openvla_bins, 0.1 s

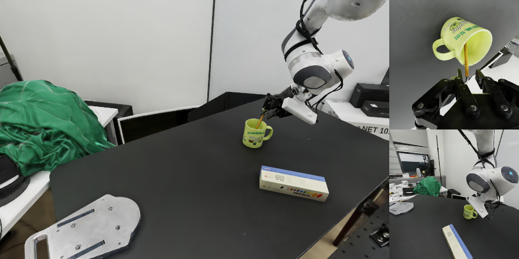R 295 -64 923, -45 42 79, -86 -43 -26, 31. Camera 588, 2 -83 -56

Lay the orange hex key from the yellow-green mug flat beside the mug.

127 129 130 128 128 128 92
